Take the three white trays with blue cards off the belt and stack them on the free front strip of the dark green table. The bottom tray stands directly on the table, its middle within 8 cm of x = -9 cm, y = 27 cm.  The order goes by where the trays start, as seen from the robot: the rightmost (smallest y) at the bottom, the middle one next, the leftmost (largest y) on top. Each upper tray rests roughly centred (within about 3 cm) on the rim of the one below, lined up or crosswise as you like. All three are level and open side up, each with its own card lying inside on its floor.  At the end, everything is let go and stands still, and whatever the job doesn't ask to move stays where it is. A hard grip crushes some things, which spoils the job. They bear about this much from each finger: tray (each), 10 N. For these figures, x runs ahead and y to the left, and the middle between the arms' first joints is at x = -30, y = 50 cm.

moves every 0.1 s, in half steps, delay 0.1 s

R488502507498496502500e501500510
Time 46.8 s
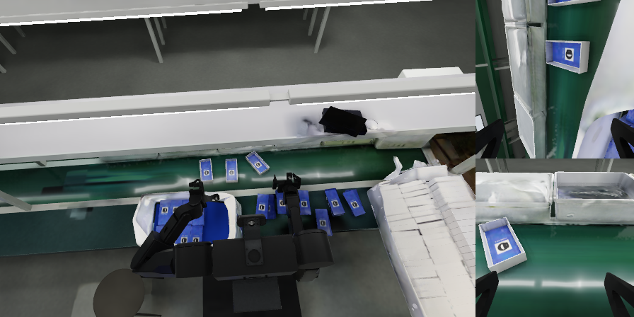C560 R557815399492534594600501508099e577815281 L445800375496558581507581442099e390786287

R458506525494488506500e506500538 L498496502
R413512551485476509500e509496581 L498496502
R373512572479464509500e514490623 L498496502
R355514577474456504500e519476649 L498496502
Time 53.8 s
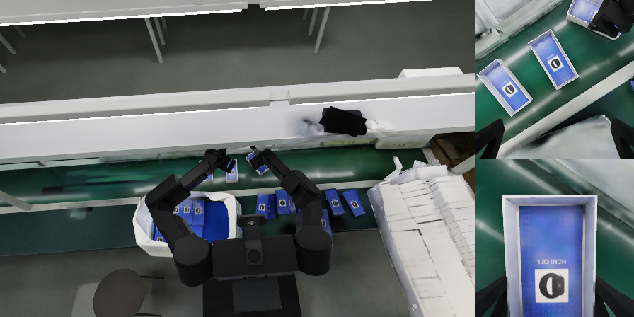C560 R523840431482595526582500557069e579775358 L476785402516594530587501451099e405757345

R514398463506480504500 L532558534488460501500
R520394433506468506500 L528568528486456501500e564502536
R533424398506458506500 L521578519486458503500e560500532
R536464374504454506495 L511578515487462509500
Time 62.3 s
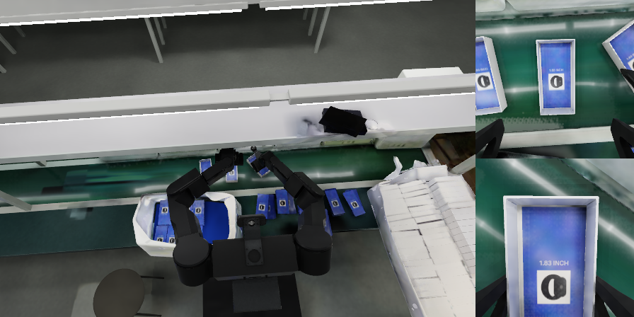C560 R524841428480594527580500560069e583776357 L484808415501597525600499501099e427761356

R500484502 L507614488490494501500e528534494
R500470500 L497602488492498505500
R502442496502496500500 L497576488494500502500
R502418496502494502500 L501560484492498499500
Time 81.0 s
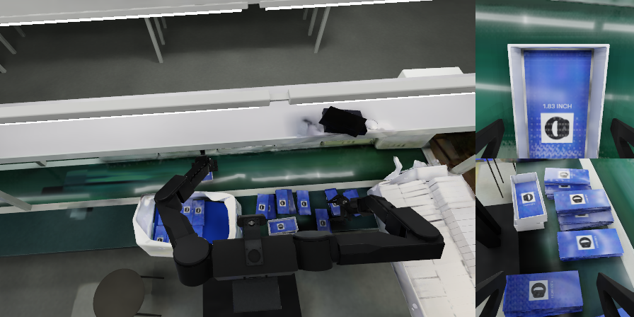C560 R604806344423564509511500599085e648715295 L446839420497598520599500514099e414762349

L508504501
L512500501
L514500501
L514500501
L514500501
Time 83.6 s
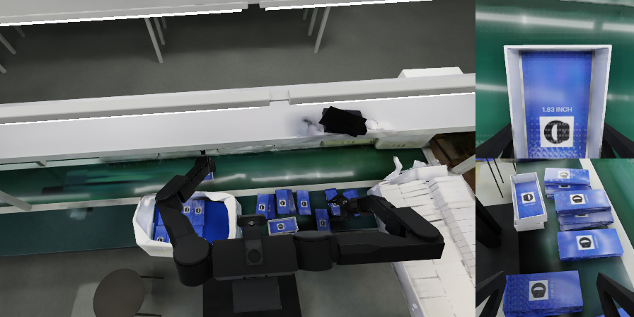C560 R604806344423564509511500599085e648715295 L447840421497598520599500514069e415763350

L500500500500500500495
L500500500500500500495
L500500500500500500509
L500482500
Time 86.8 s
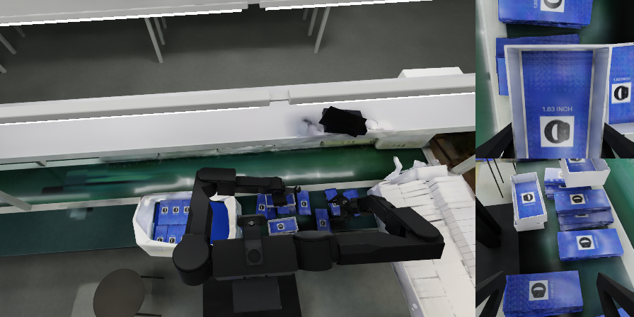C560 R604806344423564509511500599085e648715295 L549812362522598499504498400069e461748366

L497496510
L497498508
hold
hold
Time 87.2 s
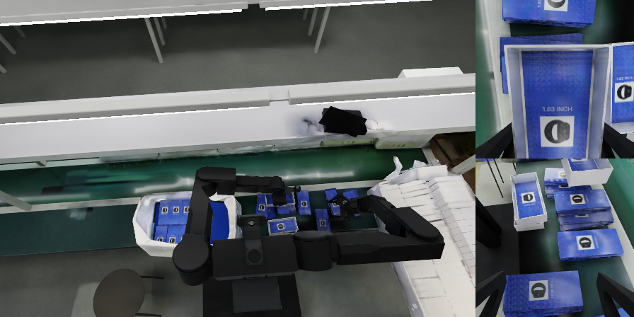C560 R604806344423564509511500599085e648715295 L548811363521598500504499400069e461747367

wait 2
L503498486
L504500470
L510500437
L514502411
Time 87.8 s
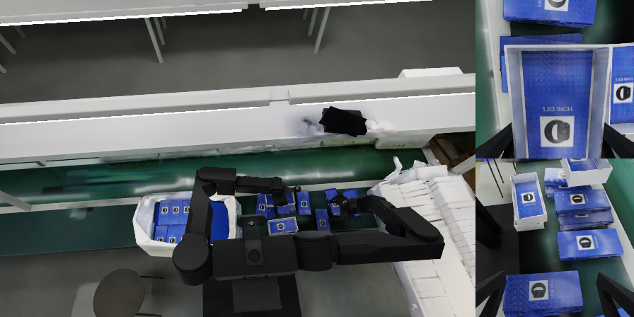C560 R604806344423564509511500599085e648715295 L548811362521598502507500400069e462747367

L517508389496506498500
L516518383496506498500
L511526394496508498500
L510530406494506500500e533532486
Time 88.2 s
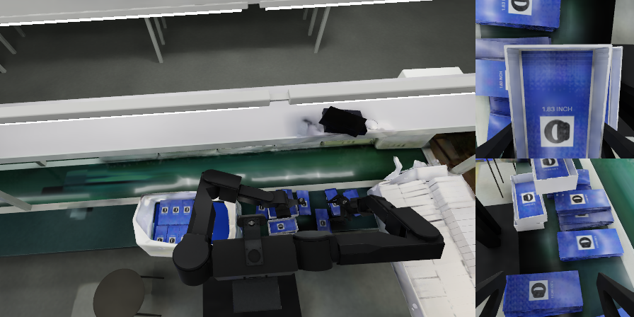C560 R604806344423564509511500599085e648715295 L551812346521598503507502400069e467751365

L504542436e525530488
L503548456496504500500
L497548478
L499544486
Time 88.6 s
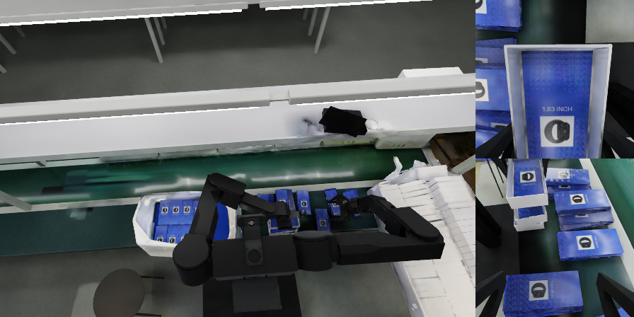C560 R604806344423564509511500599085e648715295 L552819336521598501504501400069e472756363

L500532496
L498526494
L499516492
L499510492
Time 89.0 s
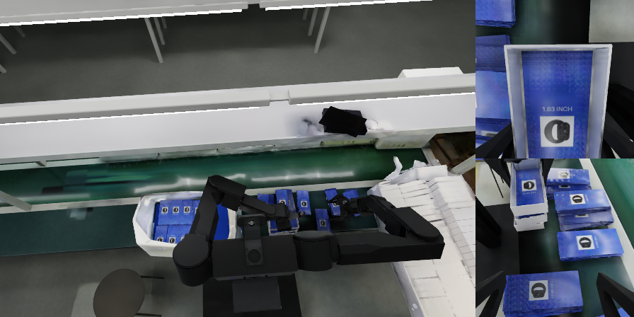C560 R604806344423564509511500599085e648715295 L552824336520598502505501400069e472758362

L499506492
L499506492
L499506492
L498506494
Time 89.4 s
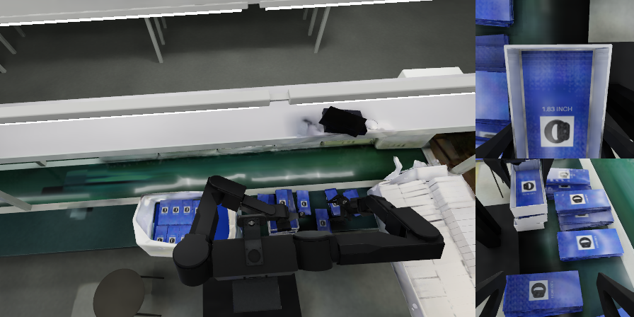C560 R604806344423564509511500599085e648715295 L552825336520598501505500400069e472759362

L498504498
hold
hold
L498500500500500500526
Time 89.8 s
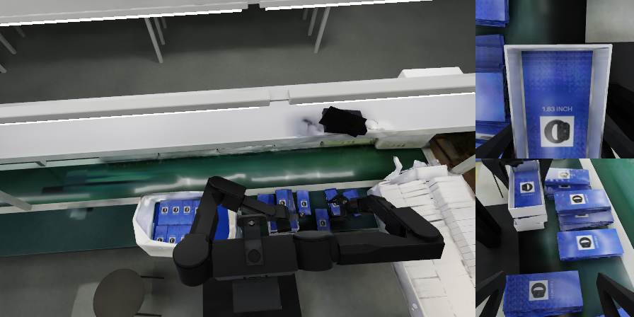C560 R604806344423564509511500599085e648715295 L552825335521598501505500400069e472760362

L500500500500500500526
L500500500500500500515
hold
hold
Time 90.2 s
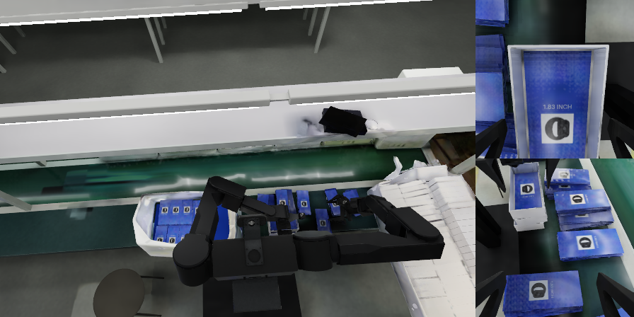C560 R604806344423564509511500599085e648715295 L552825335521598501505500400094e472760362

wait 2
L500488500
L500478500
L502456500
L502438500
L495420508
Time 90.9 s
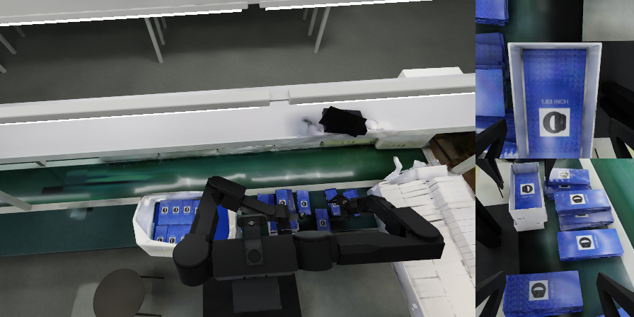C560 R604806344423564509511500599085e648715295 L552822334520598500505499400094e472759362

L487412511
L479420513
L469436516
L469460518e471444516
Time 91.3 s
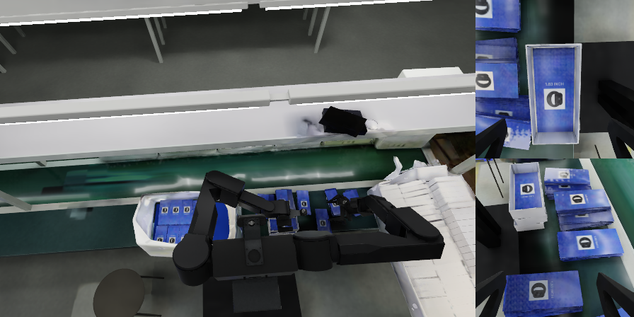C560 R604806344423564509511500599085e648715295 L550808335521598500503499400094e470751365

L477470515e481444515
L485480513506502500500
L488494505
L490500503
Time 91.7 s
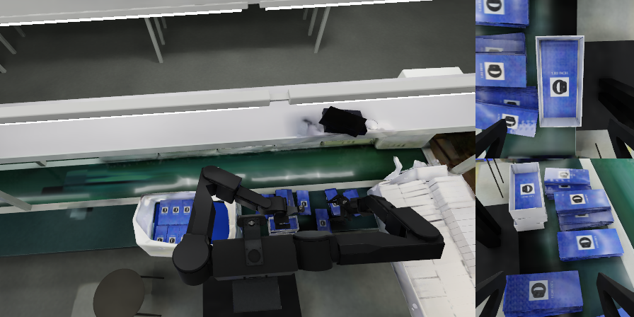C560 R604806344423564509511500599085e648715295 L547803336522598501504500400094e467745367

L490500505
L492498505
L492498503
L494498504
L496498504
L498498504
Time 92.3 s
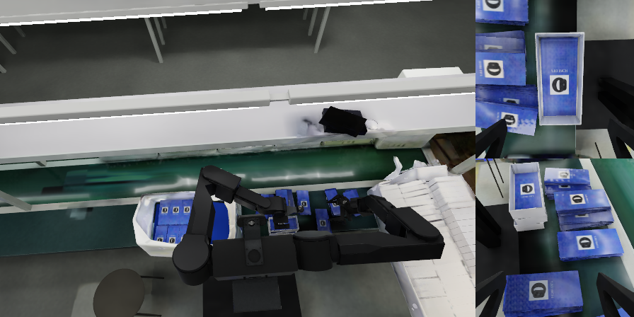C560 R604806344423564509511500599085e648715295 L547803336521598500504500400094e466744367

hold
hold
hold
hold
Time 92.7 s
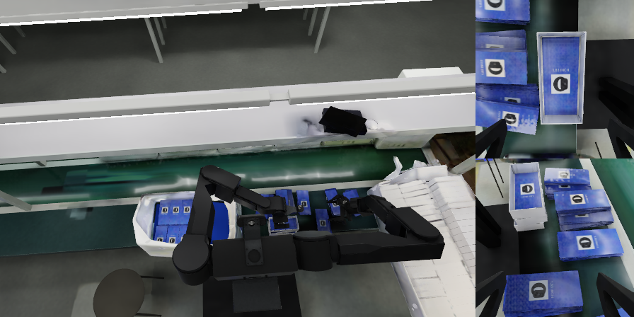C560 R604806344423564509511500599085e648715295 L546803337521598501504500400094e466744367

hold
hold
hold
hold
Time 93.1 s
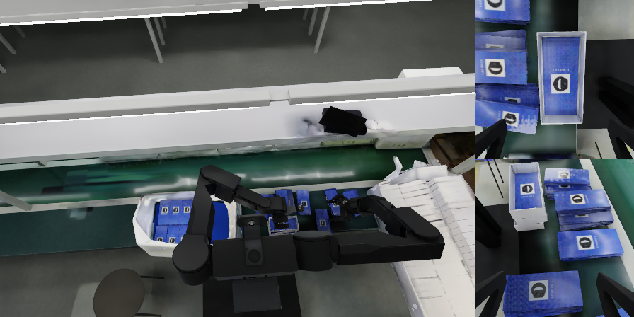C560 R604806344423564509511500599085e648715295 L546803337521598501504500400094e466744367

hold
hold
hold
hold
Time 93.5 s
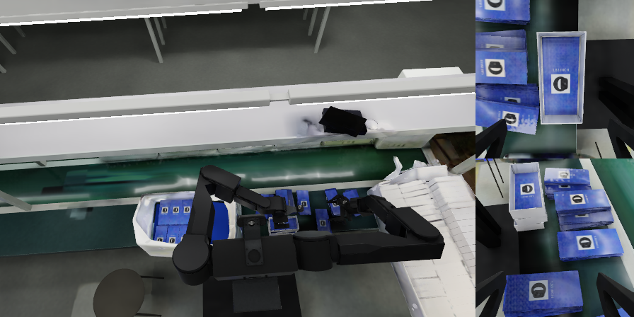C560 R604806344423564509511500599085e648715295 L546803337521598501504500400094e466744367

done
